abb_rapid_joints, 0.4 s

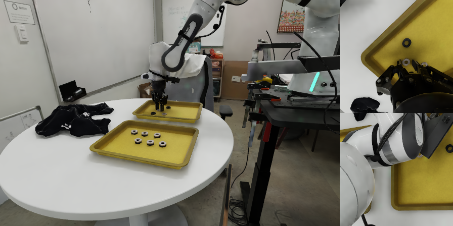R joints -8 62 6 -88 -10 149 -45, 670 -21 13, 0 0 -100, -76 65 0, 39. Camera 403 872 342, 21 -91 -36, -97 -22 -1
MoveAbsJ [-7.6,61.7,6.1,-87.8,-10.2,149.0,-45.1], vmax, fine, tool0;
g_MoveTo 38.7;

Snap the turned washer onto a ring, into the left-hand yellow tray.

MoveAbsJ [-7.5,61.7,5.9,-88.0,-10.3,149.3,-44.7], vmax, fine, tool0;
g_MoveTo 0.2;
